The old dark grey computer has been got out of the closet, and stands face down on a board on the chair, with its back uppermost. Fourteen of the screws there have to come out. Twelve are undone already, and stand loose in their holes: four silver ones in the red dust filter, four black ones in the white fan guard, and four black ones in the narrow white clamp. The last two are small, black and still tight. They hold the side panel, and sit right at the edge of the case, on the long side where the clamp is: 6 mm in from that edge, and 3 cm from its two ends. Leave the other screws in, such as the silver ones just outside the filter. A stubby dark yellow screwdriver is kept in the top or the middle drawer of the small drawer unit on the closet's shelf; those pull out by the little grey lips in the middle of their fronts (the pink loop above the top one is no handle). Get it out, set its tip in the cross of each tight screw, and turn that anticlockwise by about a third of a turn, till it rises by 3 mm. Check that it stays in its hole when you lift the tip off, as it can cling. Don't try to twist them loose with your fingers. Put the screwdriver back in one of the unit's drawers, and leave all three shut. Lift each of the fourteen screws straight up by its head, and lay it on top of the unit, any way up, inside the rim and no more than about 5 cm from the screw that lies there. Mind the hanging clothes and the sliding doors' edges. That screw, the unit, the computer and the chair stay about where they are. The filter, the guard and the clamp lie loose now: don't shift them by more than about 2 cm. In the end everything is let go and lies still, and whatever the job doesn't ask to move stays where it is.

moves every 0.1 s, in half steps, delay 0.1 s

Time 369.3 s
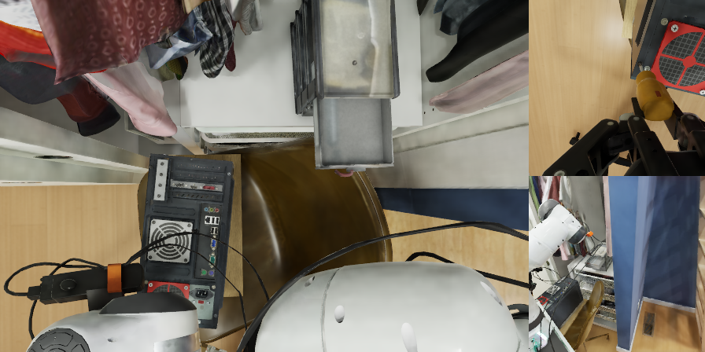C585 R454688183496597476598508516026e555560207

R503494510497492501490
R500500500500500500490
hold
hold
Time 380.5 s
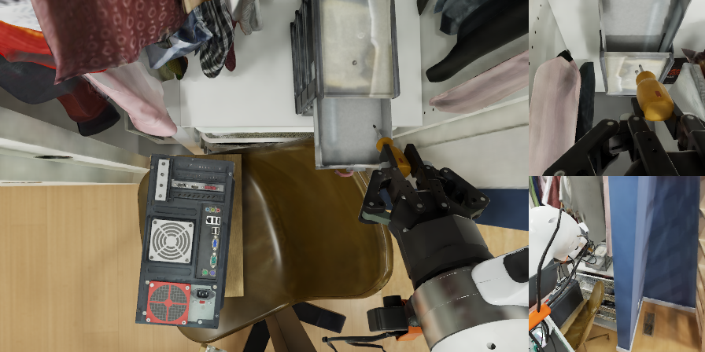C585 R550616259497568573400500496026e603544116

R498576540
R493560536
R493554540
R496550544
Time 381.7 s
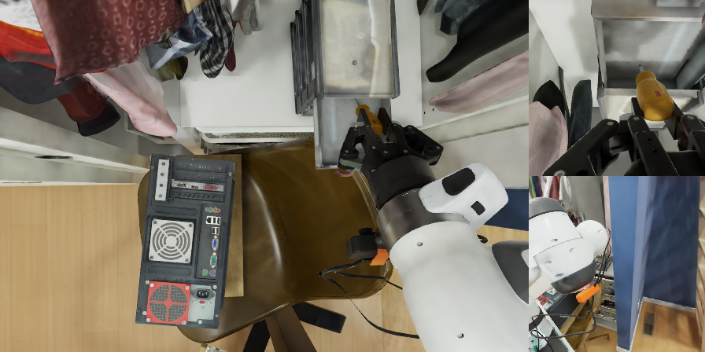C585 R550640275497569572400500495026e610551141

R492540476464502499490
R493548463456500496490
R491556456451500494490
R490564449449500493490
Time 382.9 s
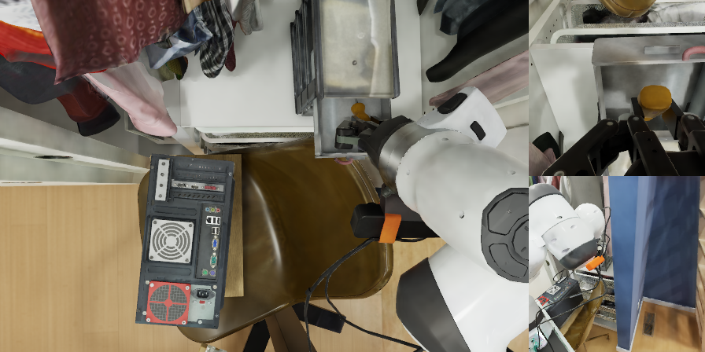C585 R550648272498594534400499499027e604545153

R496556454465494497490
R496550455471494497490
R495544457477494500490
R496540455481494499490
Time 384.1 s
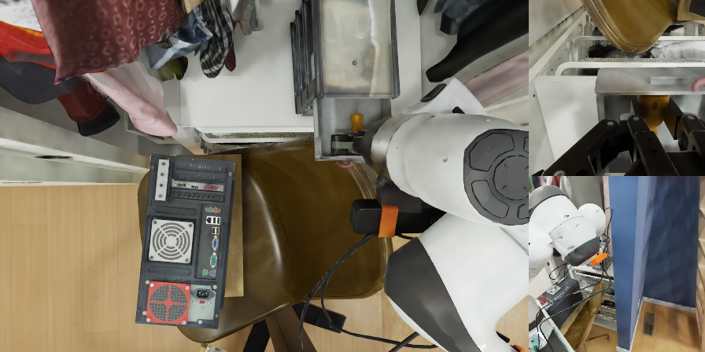C585 R551654267501598519400501497026e603546158

R490504492499498504518
R490504492499498504518
R490504492499498502518
R489498500501500503511
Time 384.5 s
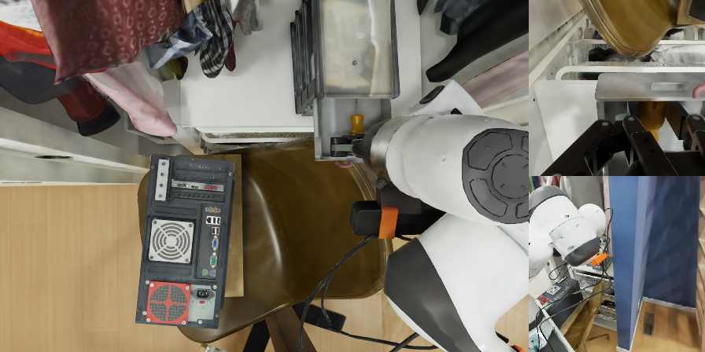C585 R550656265500599517400501496042e603546158

R493490508
R496486509
R498486510
R500486511
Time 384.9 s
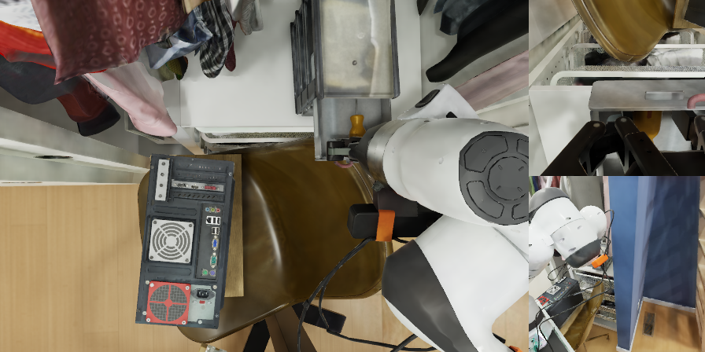C585 R549656265499599517400500496045e604547158

R501490509
R504492506
R507496505
R506498502
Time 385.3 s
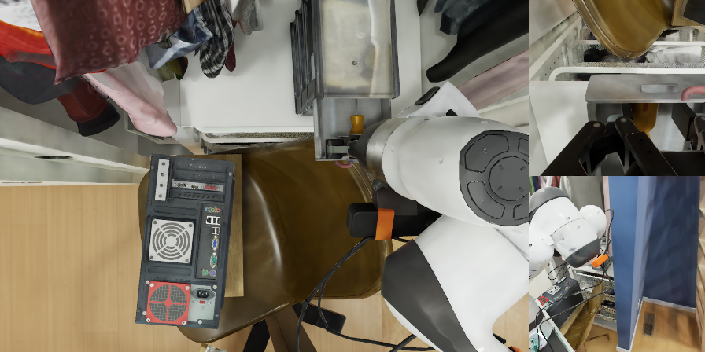C585 R549655266499598518400500496045e604547158

R506474502
R504450501
R502432490506500500500
R501426475509500499500
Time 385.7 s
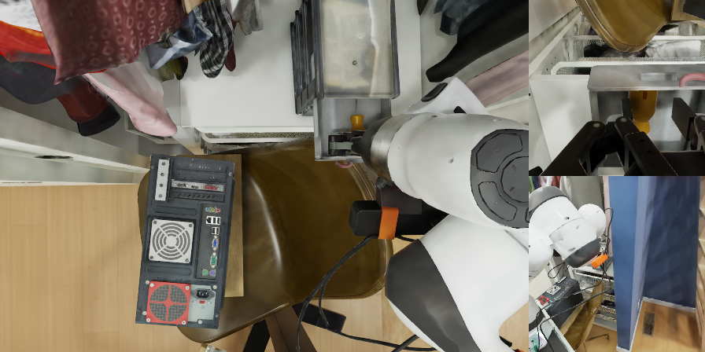C585 R549649268498598521400499497045e604546154

R501442441518498498476
R500460410524498499476
R502482417522500498480
R501510413516500498489
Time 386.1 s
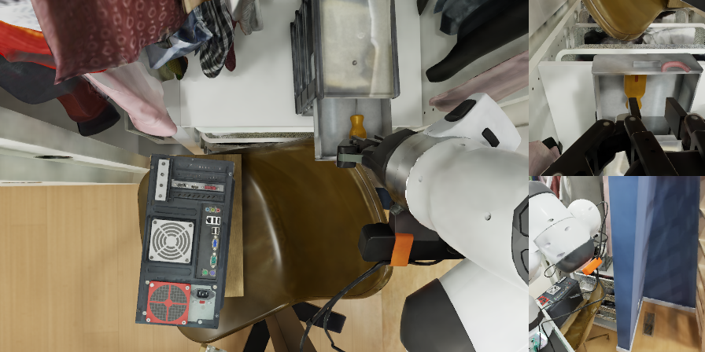C585 R549640261498595530400499497022e605543143

R498528416509500499500
R495532423
R494520448
R493524474
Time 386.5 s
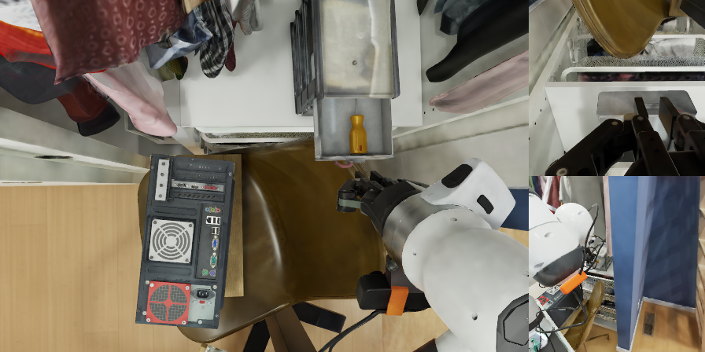C585 R550645249499595532400500497020e605543133

R493526495506498500500
R493532506506498500500
R494536510
R494534510
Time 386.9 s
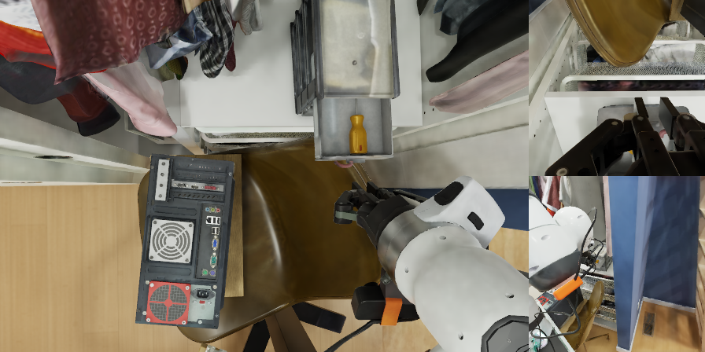C585 R550649247498595533400499497020e605543132

R495528513
R496522516
R497520518
R499518519
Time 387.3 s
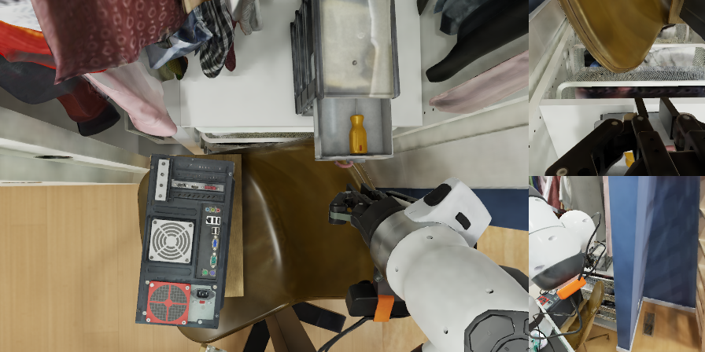C585 R549653247498595532400499497020e606544134

R499516519
R500510517
R500506517
R501502515
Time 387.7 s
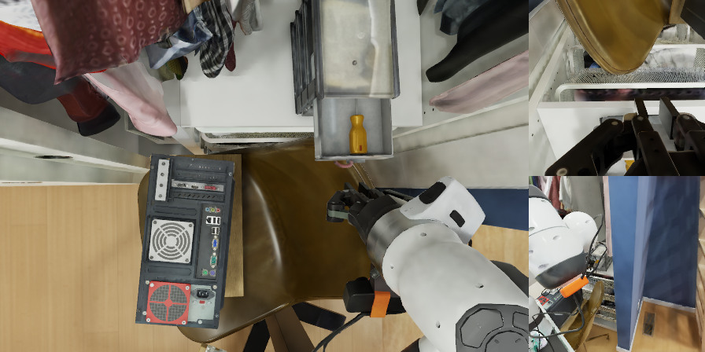C585 R549655247498595532400499497020e606545136

R501502515
R501502515
R499502515
R500502511
R500502506
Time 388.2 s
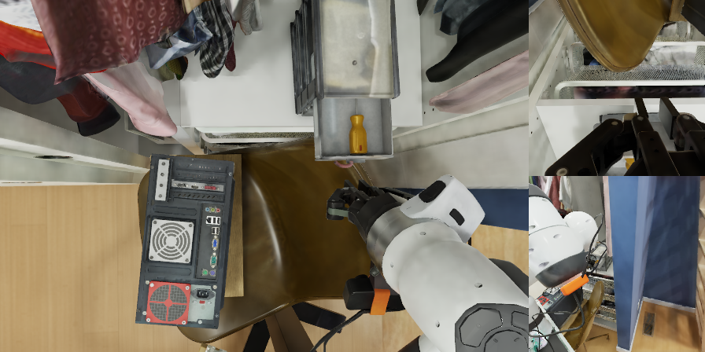C585 R549655249498594534400499497020e606544137

R500500504
hold
hold
hold
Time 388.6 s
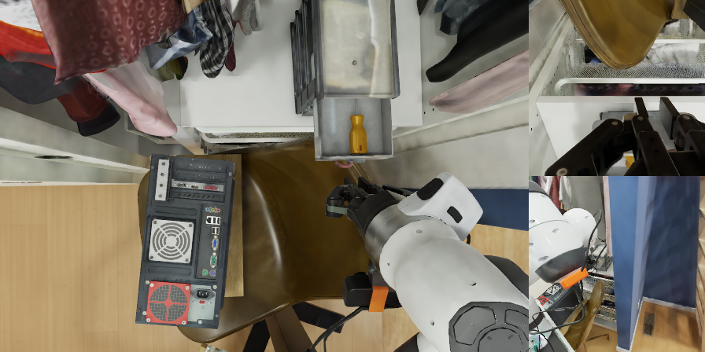C585 R549655250499594534400500496020e605543138

hold
hold
R497502529506500500500
R497504559513500501500
R495506586516500502500
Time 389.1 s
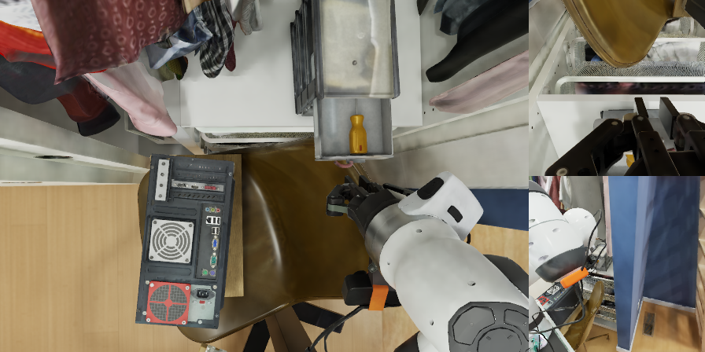C585 R549655252499593537400500496020e605543140

R494506573512500502500
R491504578514500503500
R491504578516500504500
R491506578516500504500
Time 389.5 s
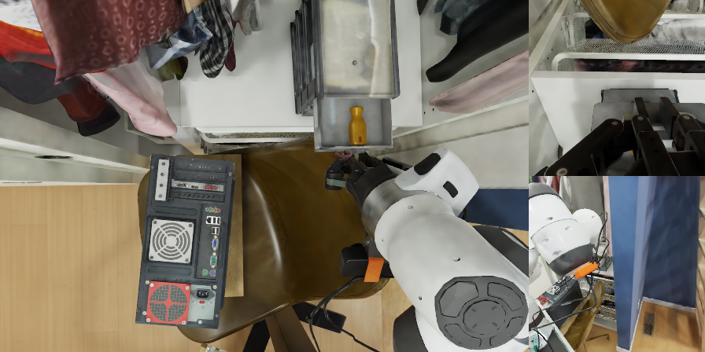C585 R549656263500590544400502496020e605545148

R490508571513500505500
R490508554509500505500
R490506543506500507500
R490506537502502507500
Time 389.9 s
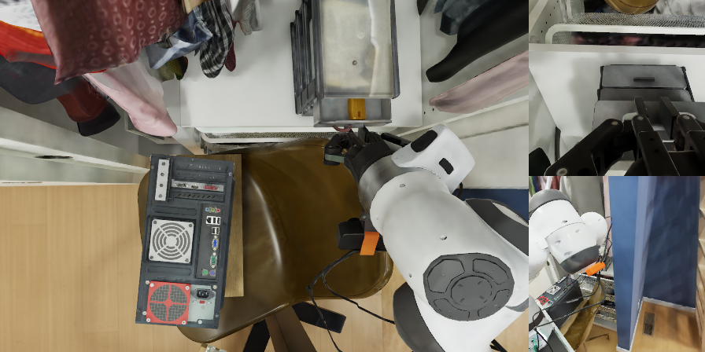C585 R549656272500587549400503496020e606548154

R492506531502502507500
R493506525
R492508521
R493510519
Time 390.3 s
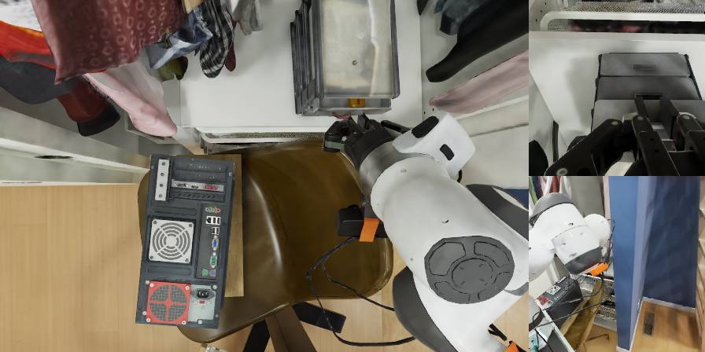C585 R549655276499586551400501496020e606550156

R493510519
R493510519
R494510517
R494512510
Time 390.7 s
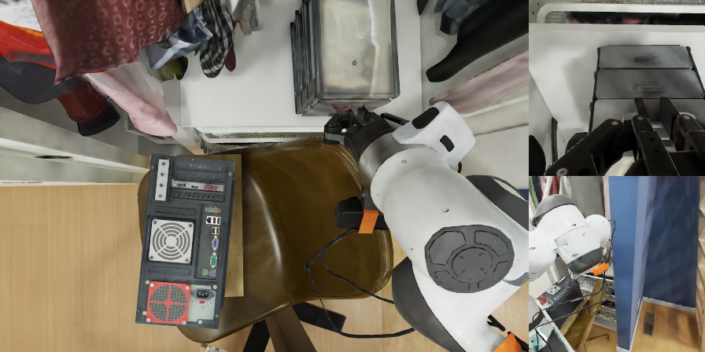C585 R548655279499586551400501497020e606551158

R494512504
R495512502
R496512500
R496512500
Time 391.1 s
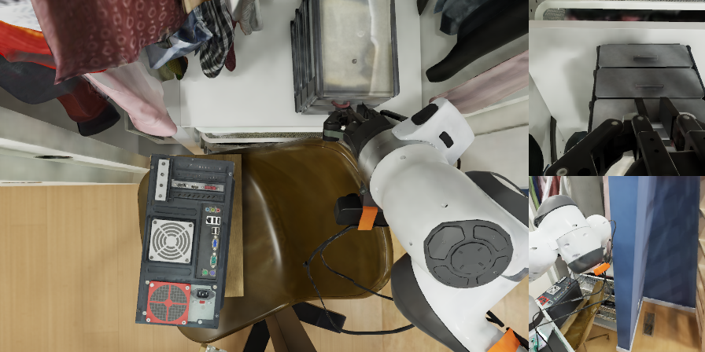C585 R548655280499586551400501497020e606552158

R496510500
R496510499
R499508497
R501504498
